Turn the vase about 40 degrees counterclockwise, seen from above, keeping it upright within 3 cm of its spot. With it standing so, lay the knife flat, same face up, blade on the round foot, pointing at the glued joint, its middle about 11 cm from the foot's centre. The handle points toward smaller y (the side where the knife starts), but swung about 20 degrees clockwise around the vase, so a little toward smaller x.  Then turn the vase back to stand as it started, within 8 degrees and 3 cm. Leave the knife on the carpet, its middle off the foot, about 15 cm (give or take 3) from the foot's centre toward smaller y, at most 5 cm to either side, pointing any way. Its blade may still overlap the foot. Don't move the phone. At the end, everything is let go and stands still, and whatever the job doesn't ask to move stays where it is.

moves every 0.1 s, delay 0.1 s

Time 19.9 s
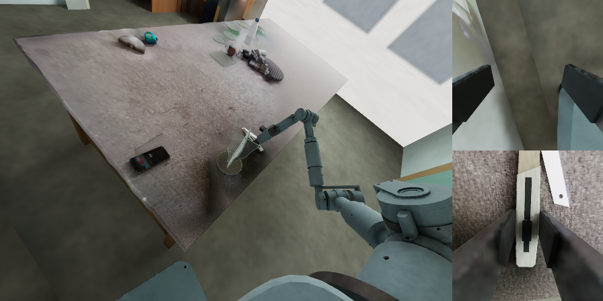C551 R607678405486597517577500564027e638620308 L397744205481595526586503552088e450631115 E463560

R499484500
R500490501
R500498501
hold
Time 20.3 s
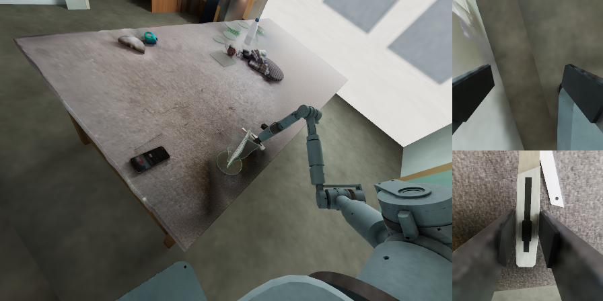C551 R607673404486597517577500564027e638619309 L397744205481595526586503552088e450631115 E463560

hold
R499500495500494500490
R498500491500489500490
R498500489500484500490
R498501487500480500490
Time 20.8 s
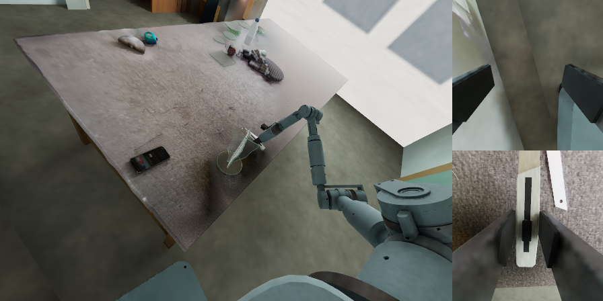C551 R606673402483597515566500576027e640618308 L397744205481595526586503552088e450631115 E463560

R499501487500478500490
R499501488500477500490
R498500489500477500490
R498500489500477500490
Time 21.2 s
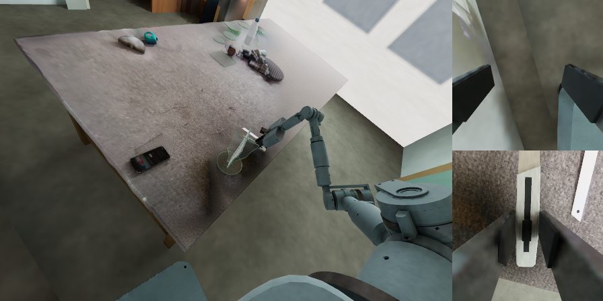C551 R605673397479597510539500592027e644617308 L397744205481595526586503552088e450631115 E463560

R498500489500478501490
R498501489500478501490
R498501488500477500490
R498500488500477500490
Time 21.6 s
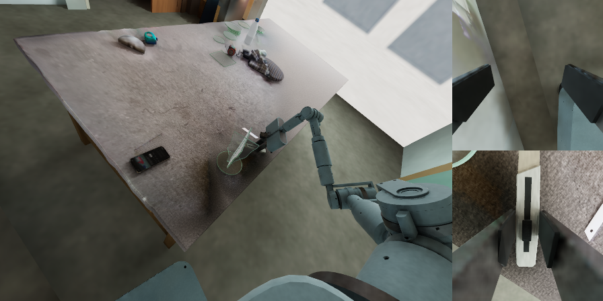C551 R604674391476597501504500600027e646614309 L397744205481595526586503552088e450631115 E463560

R498501488500477500490
R498502488500477500490
R496504487500481500490
R495505485500484500490
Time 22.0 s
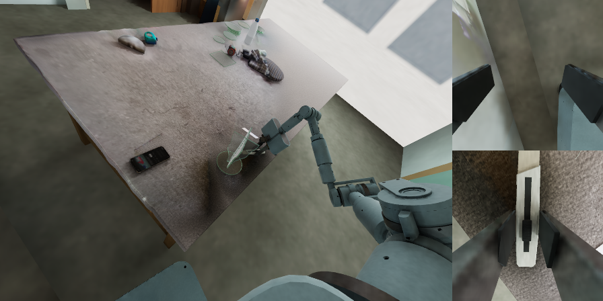C551 R603674386477597493469500595027e648613310 L397744205481595526586503552088e450631115 E463560

R492509482500491500490
R490513481
R493510485
R497505492
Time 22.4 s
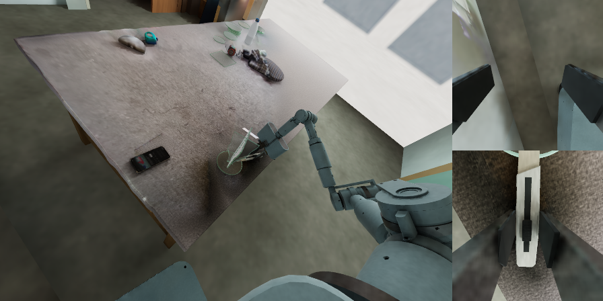C551 R601677379479597490459500591027e649614307 L397744205481595526586503552088e450631115 E463560

R499502497500500500520
R500501499500500500520
R500500500500500500508
hold
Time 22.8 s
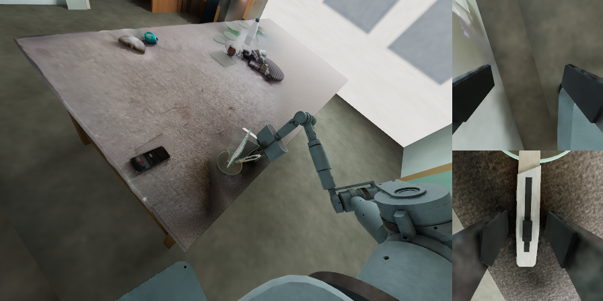C551 R600678378478597490459500591047e649614306 L397744205481595526586503552088e450631115 E463560

hold
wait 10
R500501500500500500470
R500501500500500500470
R500500500500500500486
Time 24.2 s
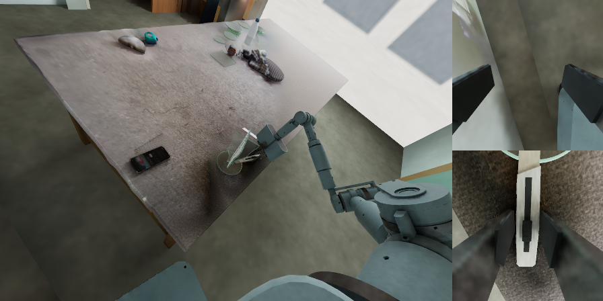C551 R600678378478597490459500591027e649614306 L397744205481595526586503552088e450631115 E463560

R500500500500500500490
R500501500500500500490
R500501500500500500490
R503497504
R506494508
R509491513500504500490
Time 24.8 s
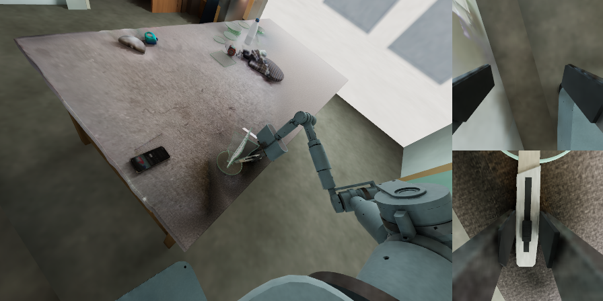C551 R600678379478597490459500591027e649614307 L397744205481595526586503552088e450631115 E463560

R511489517500508500490
R506495513500508500490
R500501507500507499490
R497505508500509499490
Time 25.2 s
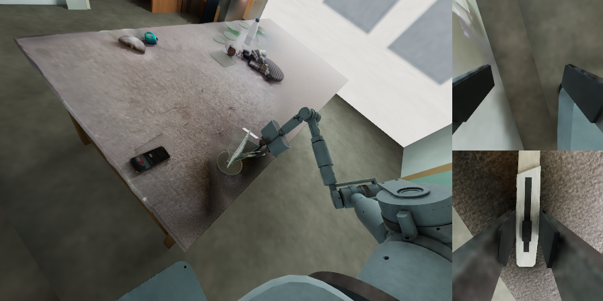C551 R604675384478597492468501595027e649613309 L397744205481595526586503552088e450631115 E463560

R496508512501512499490
R497508512500510500490
R497507510500508500490
R497505508500505500490
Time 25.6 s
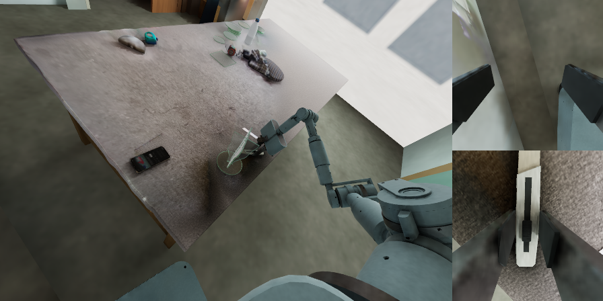C551 R603678389478598496483500599027e646614310 L397744205481595526586503552088e450631115 E463560

R498503504
R499501503500500500520
R500501501500500500520
R500501499500500500508
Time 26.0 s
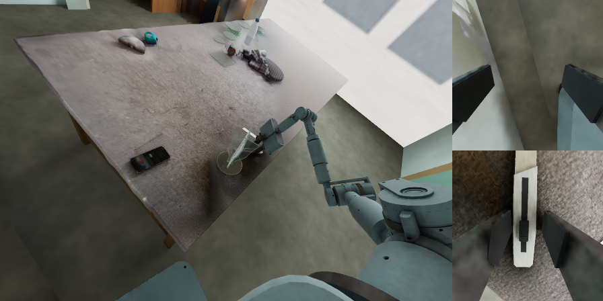C551 R602678392478597497487499599042e644615311 L397744205481595526586503552088e450631115 E463560

hold
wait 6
R497490493
R495479486
R493466478500503501500
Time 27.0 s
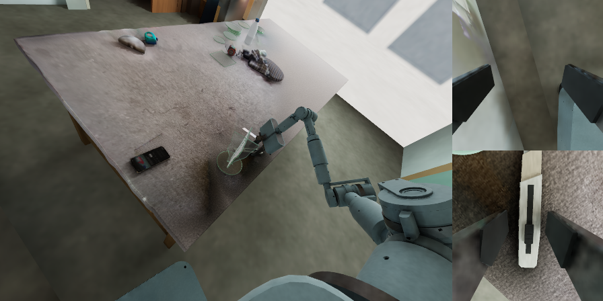C551 R600676389477597497486500599047e645615310 L397744205481595526586503552088e450631115 E463560

R491456471500506501500
R490453468501509501500
R490452467501513502500
R491452467501516501500
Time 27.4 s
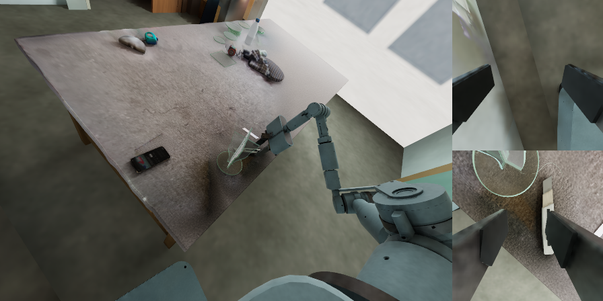C551 R596657376475597500499500600047e651614304 L397744205481595526586503552088e450631115 E463560

R491452467501517501500
R488453470501516501500
R487454473500515500500
R483466485500510500500
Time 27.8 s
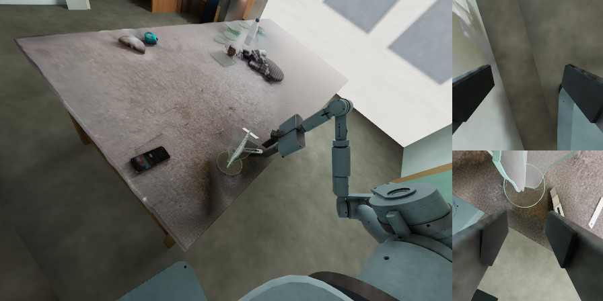C551 R592636361475597506525500597047e652614302 L397744205481595526586503552088e450631115 E463560

R481476497501507500500
R476482505501506500495
R471484511501505500495
R477488509
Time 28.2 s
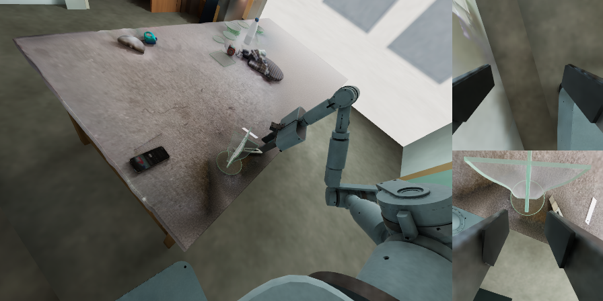C551 R583626360476597509536500593044e644614311 L397744205481595526586503552088e450631115 E463560

R484492508
R492496505
R498499501
hold
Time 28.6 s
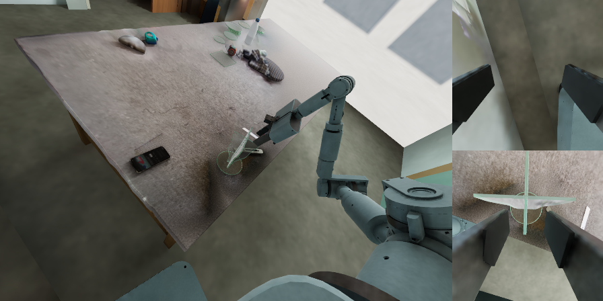C551 R577623363476597510537499593043e637614317 L397744205481595526586503552088e450631115 E463560

hold
R499501500
R499502499
R499516499
R499528499499501500500
R500527497
R500522498
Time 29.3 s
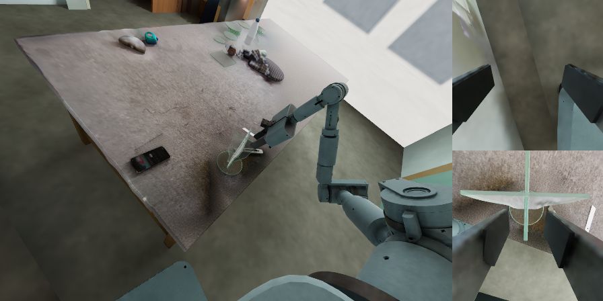C551 R577630363476597510538500592043e639616313 L397744205481595526586503552088e450631115 E463560

R501515499
R501509498
R500504499500500499460
R500501500500500500460
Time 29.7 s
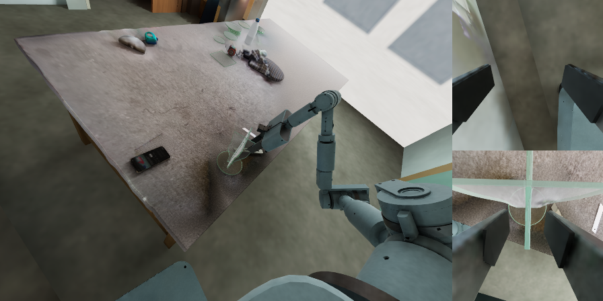C551 R577636362477597510538500592034e640618309 L397744205481595526586503552088e450631115 E463560

R499500500500500500475
hold
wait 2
R500497500
R500493499500501500497
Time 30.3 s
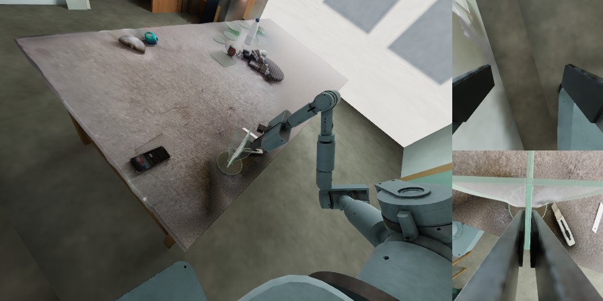C551 R577636362477597510539500592005e640618309 L397744205481595526586503552088e450631115 E463560

R499493498500507500497
R498494498500512500497
R497497497500516500497
R496498496501520500497
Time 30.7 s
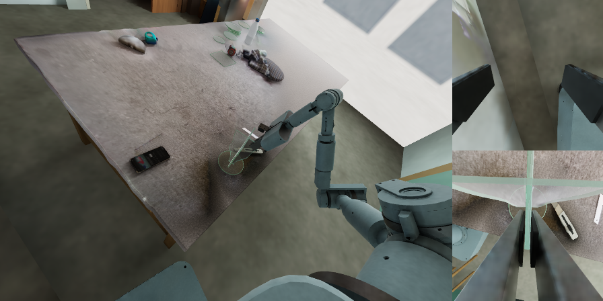C551 R577634361480597513554500584005e637619309 L397744205481595526586503552088e450631115 E463560

R496499495501521500497
R495500496500521501497
R494500496500521501497
R494501496500520500497e488505501
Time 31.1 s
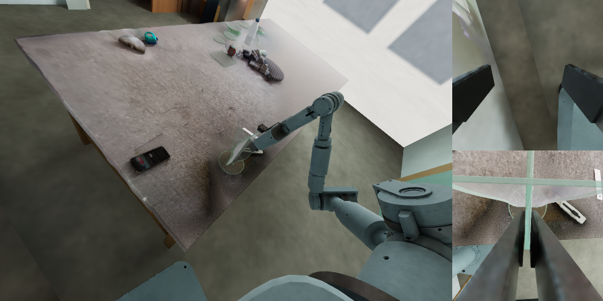C551 R575633359485597519579500562005e632623308 L397744205481595526586503552088e450631115 E463560

R495503498500514500497e493503500
R497505499500510500497
R498506499500506500497
R499506499500502500497
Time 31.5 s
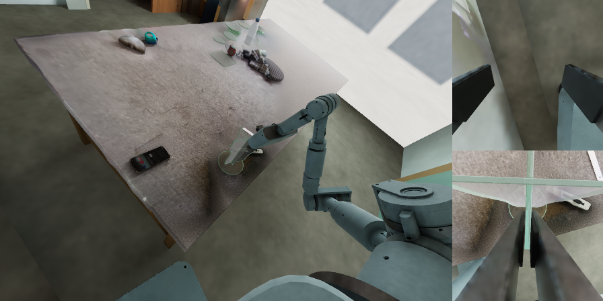C551 R574635358488597521588500548005e629625308 L397744205481595526586503552088e450631115 E463560

R500503500
hold
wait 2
R500501500500500500540
R500501500500500500540
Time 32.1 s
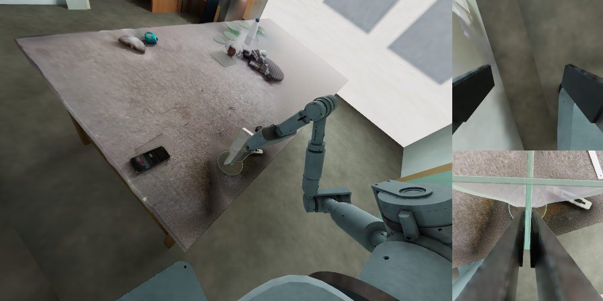C551 R573636358488597522588500547019e629625307 L397744205481595526586503552088e450631115 E463560

R500500500500500500532
R500500500500500500511
hold
hold
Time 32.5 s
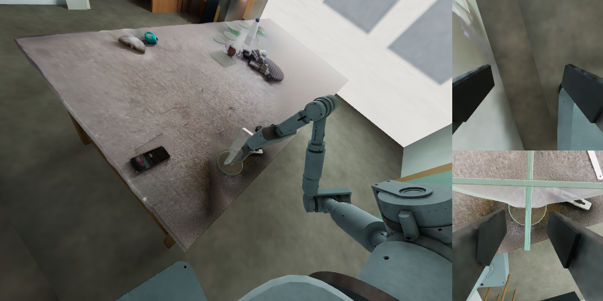C551 R573636358488597522588500547051e628625308 L397744205481595526586503552088e450631115 E463560

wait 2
R500489499
R500477499
R501470498
R503468495
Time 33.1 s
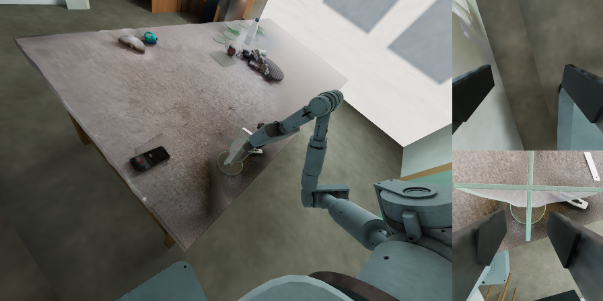C551 R573630357488597521588500547051e626623311 L397744205481595526586503552088e450631115 E463560

R502477496
R502486497
R501494498
hold
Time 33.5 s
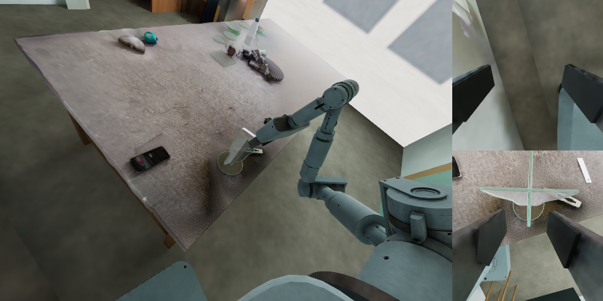C551 R574621355488597522588501547051e622620318 L397744205481595526586503552088e450631115 E463560

hold
hold
hold
hold
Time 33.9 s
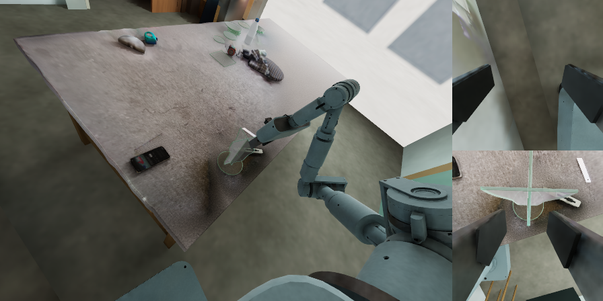C551 R574621355488597522588501547051e622620318 L397744205481595526586503552088e450631115 E463560

hold
hold
hold
hold
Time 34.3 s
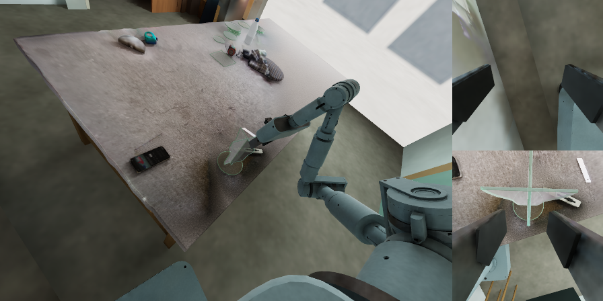C551 R574621355488597522588501547051e622620318 L397744205481595526586503552088e450631115 E463560

hold
hold
hold
hold
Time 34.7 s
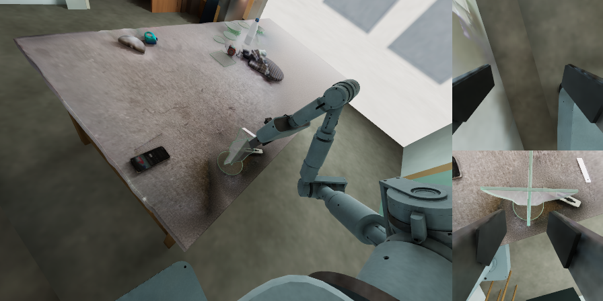C551 R574621355488597522588501547051e622620318 L397744205481595526586503552088e450631115 E463560

done
